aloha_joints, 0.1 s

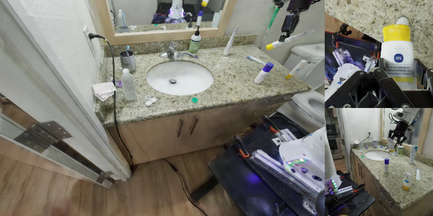R joints -15 7 -20 -108 4 90 137, 399 -250 231, -32 27 -91, 6 -95 -30, 46. Camera 148 584 495, 53 -34 -78, -51 -86 3
[-0.257, 0.124, -0.343, -1.882, 0.067, 1.570, 2.383, 0.53]

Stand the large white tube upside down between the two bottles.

[-0.273, 0.259, -0.367, -1.741, -0.025, 1.437, 2.436, 0.08]
